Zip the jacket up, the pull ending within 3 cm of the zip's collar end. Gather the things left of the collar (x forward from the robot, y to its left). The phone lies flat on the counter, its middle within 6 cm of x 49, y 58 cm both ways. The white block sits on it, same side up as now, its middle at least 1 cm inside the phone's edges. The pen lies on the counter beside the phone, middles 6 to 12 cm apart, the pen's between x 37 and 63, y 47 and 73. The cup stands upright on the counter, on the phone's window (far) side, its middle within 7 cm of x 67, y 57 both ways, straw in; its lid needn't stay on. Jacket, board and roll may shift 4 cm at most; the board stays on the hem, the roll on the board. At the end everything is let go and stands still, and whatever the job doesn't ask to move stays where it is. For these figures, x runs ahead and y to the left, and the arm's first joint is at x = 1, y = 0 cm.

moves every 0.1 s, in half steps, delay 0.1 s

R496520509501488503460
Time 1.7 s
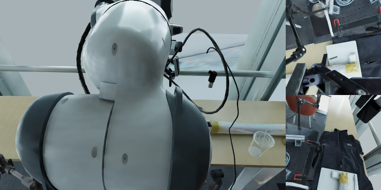C544 R513619388507596474404514526089e492548287

R494540520502478504460
R487584540503454507460
R482618555505434511460
R478648567504418512469
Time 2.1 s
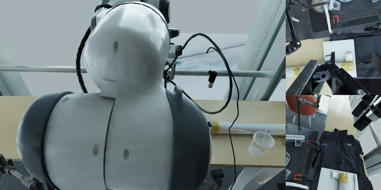C544 R511627392508597478401510509056e492548290

R479664573504410512479
R481670574504406512489
R482670577505404513500
R483668578505402513500
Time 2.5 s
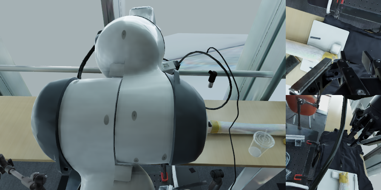C544 R507649401509598484405504470034e493549297

R482666580505402513500
R482664580507402512500
R480666583507402512500
R480666583507404514500
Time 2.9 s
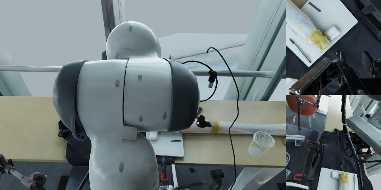C544 R503677413508599493435500424034e494553314

R477664584507404514500
R478648579505416513500
R479630577505426513500
R484598569504442512500
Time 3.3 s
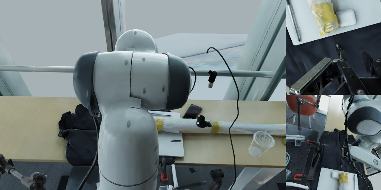C544 R500700422504600498475499403034e496560330

R490572558503456509500
R496540545503474507500
R496518534504486505500
R496504527504492505500
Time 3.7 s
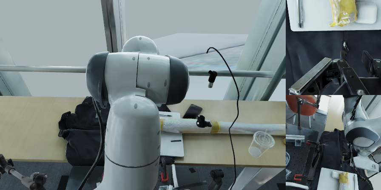C544 R499710426502600498492499400034e497566339

R498498521502496504500
R498498518
R499500516
R499502512
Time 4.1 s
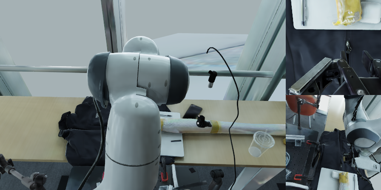C544 R499709428501600499494499400034e498567339

R500504507
R501504503
hold
hold
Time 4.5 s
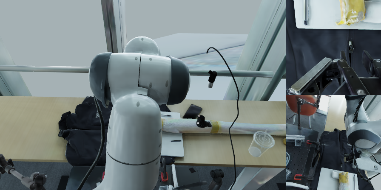C544 R499710429500600500494500400034e498568340

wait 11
R491518496
R483538493
R475568490
R470592491
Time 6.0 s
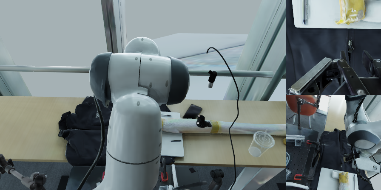C544 R498712428499600498495498400034e498569342

R473594496
R481586499
R492566504505502496500
R500548510506502495500
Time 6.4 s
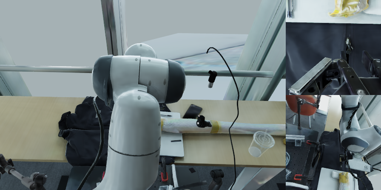C544 R493724426498600497495497400034e498574347

R504534515506502495500
R504526515506502495500
R504520515505502496500
R504516515505502496500
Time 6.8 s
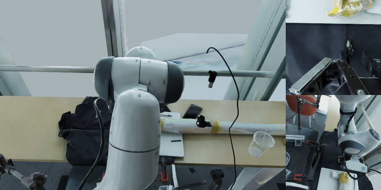C544 R494728426498600497495497400034e498576349

R503512514505500496500
R503510514505500496500
R504510512505500496500
R504510512505500496500
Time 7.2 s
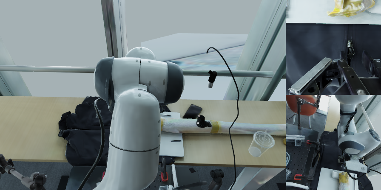C544 R494728426498600498495498400034e498577350

R503512509505502496466
R501510506502502497466
R501506503501502498470
R499500502501500498480
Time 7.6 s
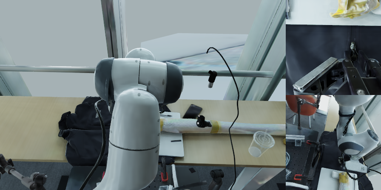C544 R494730427500600499494499400016e498578350

R501498503500500500489
R502496501500500500490
R500496500500500500490
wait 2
R491498499
R481498499
R455498498
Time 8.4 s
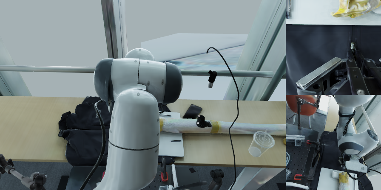C544 R494730428500600500494500400010e497578351

R431498499
R407498498
R391498496
R386500497
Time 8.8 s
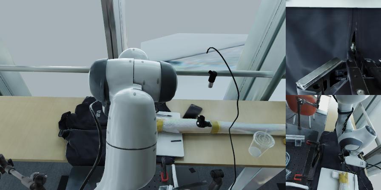C544 R483730428500600500494500400010e492578351

R384500496
R386502497
R389504497
R389504497
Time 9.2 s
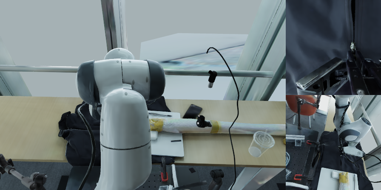C544 R466729427500600501494501400010e485579351

R387504498
R387502498
R385502499
R385502499
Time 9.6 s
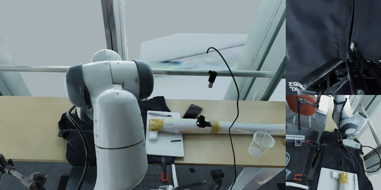C544 R450729427500600501494501400010e478580351

R385502499
R383500498
R382500500
R382496500
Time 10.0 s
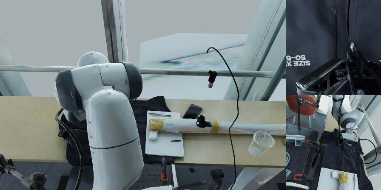C544 R436730427500600501494501400010e472583351

R382494500
R384490501
R385486499
R386484500
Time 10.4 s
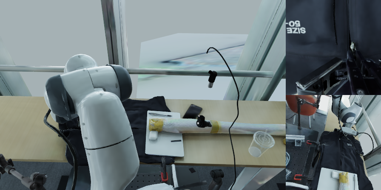C544 R419728427500600501494501400010e466586351

R386484500
R402486499
R416490499
R440494500
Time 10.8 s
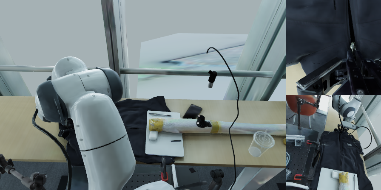C544 R403726427500600501494501400010e460589350

R457498500
R474500499
R484502499
R491502496
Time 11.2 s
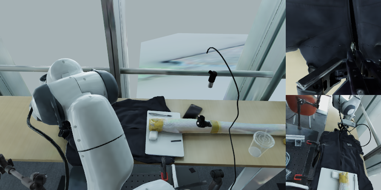C544 R398725427500600501494501400010e457591350

R493500496
R495500494
R495500494
R496500495
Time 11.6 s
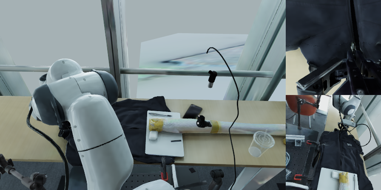C544 R398725427500600501494501400010e457591350

R498502496
R499502497
hold
hold
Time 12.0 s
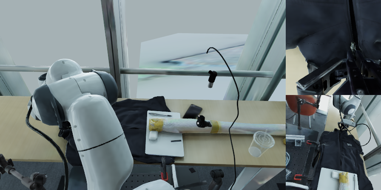C544 R397725427500600500494500400010e457592351

hold
hold
hold
hold
R503500499500500500524
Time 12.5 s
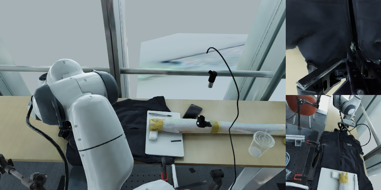C544 R397725427500600500494500400010e457592351

R503500499500500500524
R503490499500500500523
R503482499502500501513
R509456501
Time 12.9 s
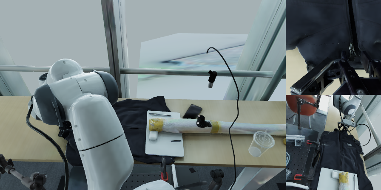C544 R397725427500600499494499400032e458592351

R514430500
R550400505
R585378507
R634396509501500503500
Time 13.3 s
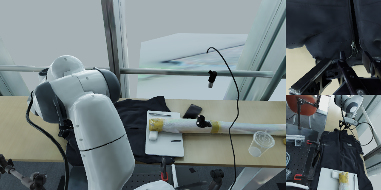C544 R400716430500600500493500400034e462587349

R666422509499502504500
R684456507498502506500
R685476505499502509500
R679486508500502510500
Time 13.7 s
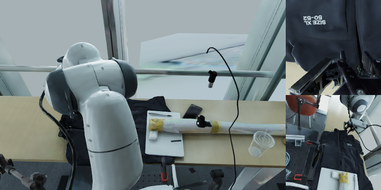C544 R423707435500600500492500400034e472578347

R672488510502502511500
R668488513503502509500
R664486515505502511500
R663484519505502511500
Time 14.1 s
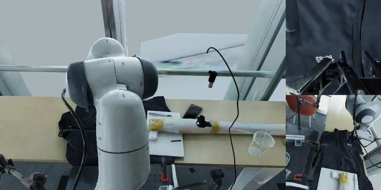C544 R455708440497600498490498401034e485575347

R662484521505502511500
R663484524506502509500
R662484525506504509500
R661484530506504509500
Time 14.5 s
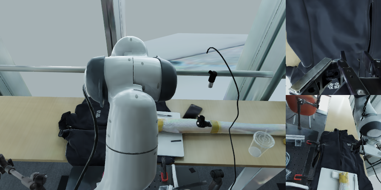C544 R480707444495600499488498401034e495574347

R659486536505502511500
R658488537503502509500
R653494541503502509500
R633500542502502508500
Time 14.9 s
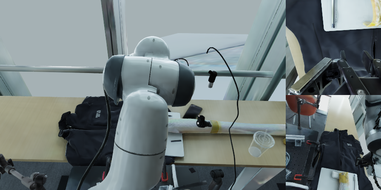C544 R507705447492600501486499401034e505576347

R614504541502502508500
R582506536502500508500
R558504532503500507500
R528504526503500507500
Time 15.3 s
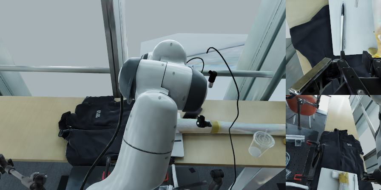C544 R526705451490600500484499401034e512580349

R508502520
R496500517
R492498512
R493498510
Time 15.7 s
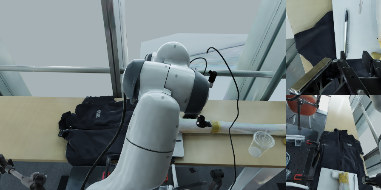C544 R529705453489599501484499401034e514582350

R494498508
R496498507
R498500506
hold
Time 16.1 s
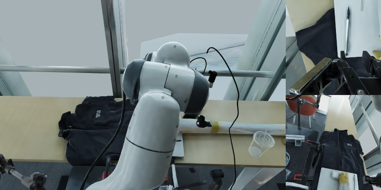C544 R528705454488599501484500401034e514582350

hold
hold
hold
hold
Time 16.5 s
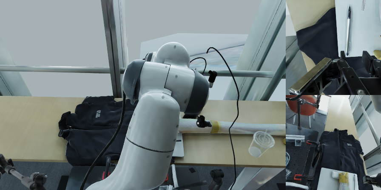C544 R528705454487599502485500401034e514583350

hold
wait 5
R499520497
R499542494
R497578493501498498500
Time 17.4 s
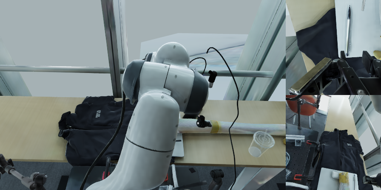C544 R528706454487599501485499401034e514583351

R499608494
R497620498
R496620499
R497598505
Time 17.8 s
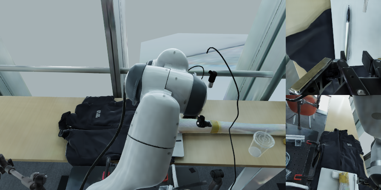C544 R527722451487599500485498401034e515590355

R498576511
R502550516505498496500
R504536515505498496500
R504524515505498496500
